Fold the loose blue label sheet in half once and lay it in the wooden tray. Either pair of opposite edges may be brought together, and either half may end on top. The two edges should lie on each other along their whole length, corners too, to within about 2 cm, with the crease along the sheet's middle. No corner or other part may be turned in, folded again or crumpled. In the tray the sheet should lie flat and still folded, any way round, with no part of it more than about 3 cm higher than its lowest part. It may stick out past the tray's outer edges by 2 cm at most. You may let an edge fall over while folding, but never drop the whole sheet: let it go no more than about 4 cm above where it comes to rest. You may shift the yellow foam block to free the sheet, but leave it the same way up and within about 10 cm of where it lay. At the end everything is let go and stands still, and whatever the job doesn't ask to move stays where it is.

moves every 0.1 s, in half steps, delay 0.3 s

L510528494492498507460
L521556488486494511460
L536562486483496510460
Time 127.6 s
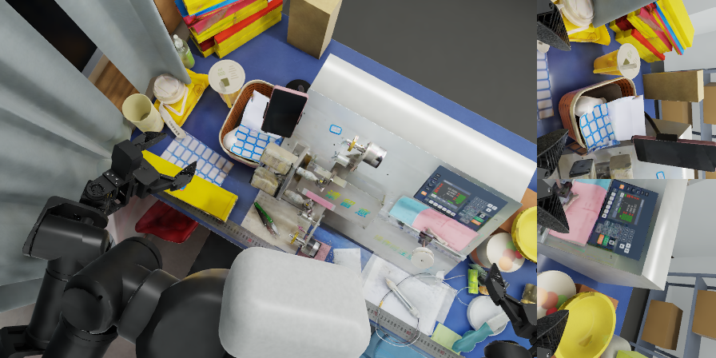C581 R631727241511558581599498488092e550722170 L444729309554559560574501432092e391691191

L527540491488500507460e469506542
L526536494491500508472e470508548
L518558487485496514483
L532564483481496511493
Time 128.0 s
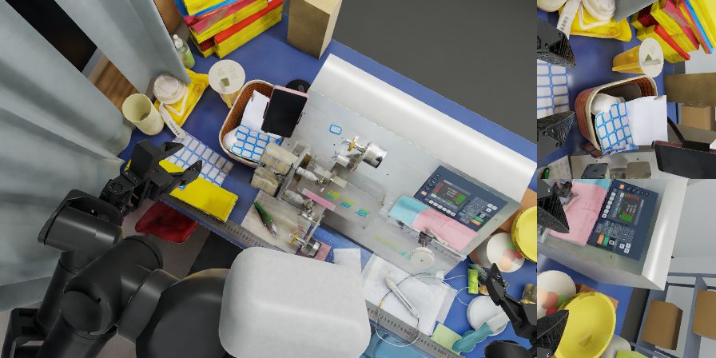C581 R631727241511558581599498488092e550722170 L449739307548569555576499435044e389695197

L528538493490498506500
L529538494490498506500e510532545
L525558487486496511500e521542555
L527560491486496511500
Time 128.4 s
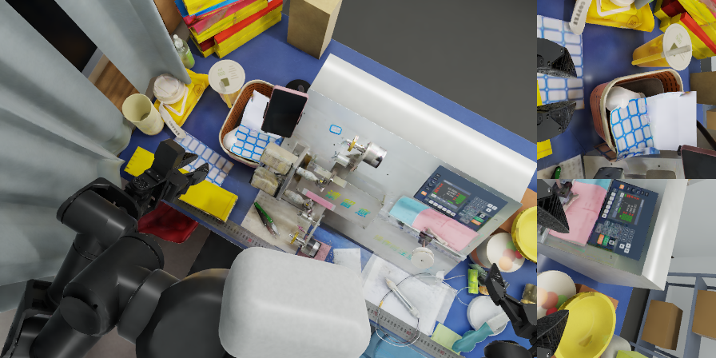C581 R631727241511558581599498488092e550722170 L452751304539578549579499438027e389702208

L525542492488498507500
L523532496491498505500
L517534497491496505500e501512541
L515534494490498506500e495508543
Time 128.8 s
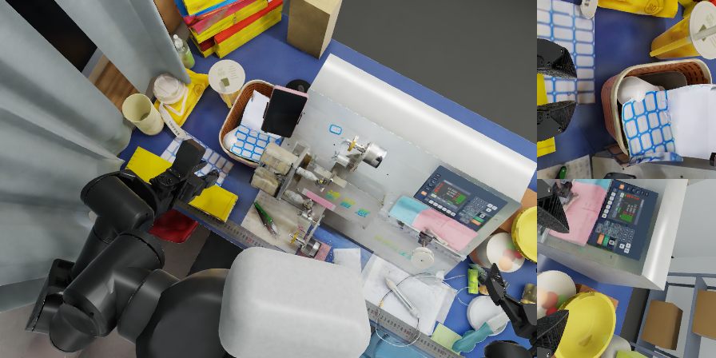C581 R631727241511558581599498488092e550722170 L456762302531586542580500441026e394709216

L504526502492498507500
L508520498495498503500
L506518499496498505500
L507514496
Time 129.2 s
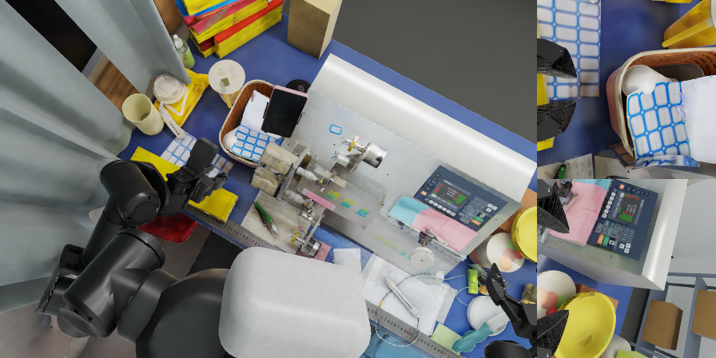C581 R631727241511558581599498488092e550722170 L459769301526589537582500442026e396713223

L506512499
L503510498497500502500
L501512495
L504508502498498501500e485494518
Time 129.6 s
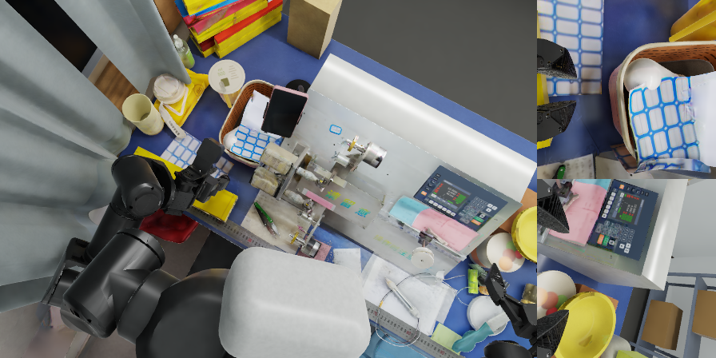C581 R631727241511558581599498488092e550722170 L460771301524590536582500443026e397714226

L503510498e480490521
L498510497
L500504496
hold
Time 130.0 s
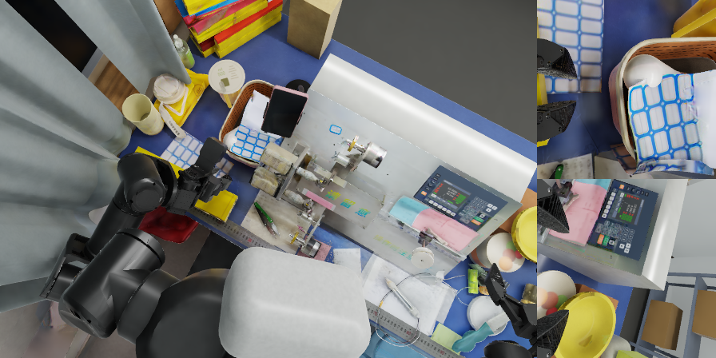C581 R631727241511558581599498488092e550722170 L461773300523591534583500444026e396713228

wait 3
L500516493498500501500
L501526490
L500528484
L501524486e464476517
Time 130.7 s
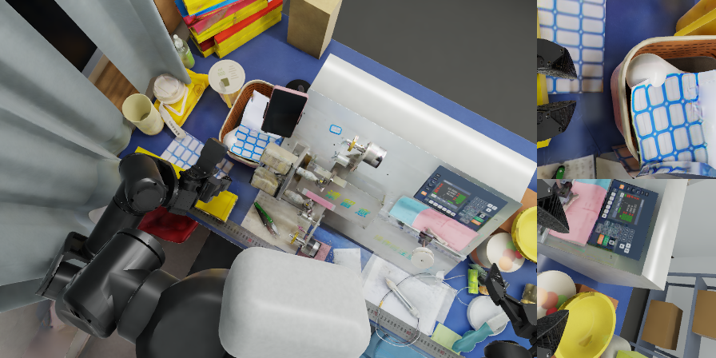C581 R631727241511558581599498488092e550722170 L461774300523591534583500444026e394712228

L500518488e461474525
L492518491
L497514495
L498512497
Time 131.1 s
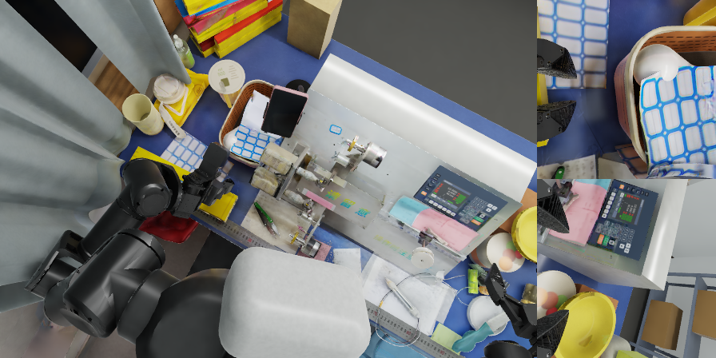C581 R631727241511558581599498488092e550722170 L461779298523591534583500444026e390709229

L499512498e485490518
L499510498e484488521
L495512496
L498512497
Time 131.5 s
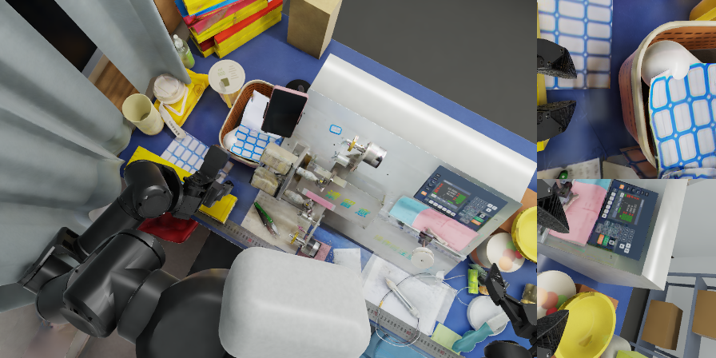C581 R631727241511558581599498488092e550722170 L462781298523591534583500444026e387707231

L498508497498500501474
L499502498498500501474
L500502496498500501483
L500502496498500501492
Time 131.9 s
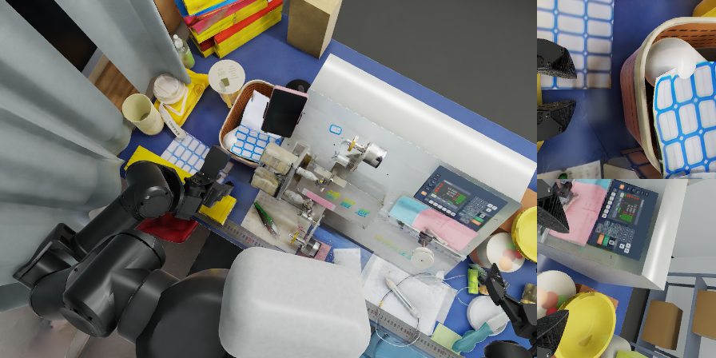C581 R631727241511558581599498488092e550722170 L461782298522591534583501444017e385706232

L501502497498500501492
L499502498500500500492
Le493494504
hold
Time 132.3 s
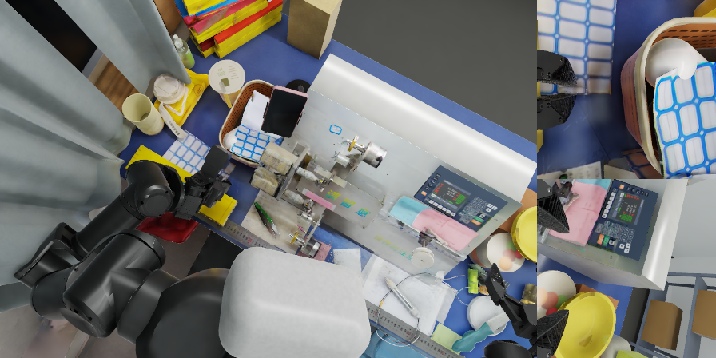C581 R631727241511558581599498488092e550722170 L461782298522592533583500444009e386706232

hold
hold
L504480519
L509458539
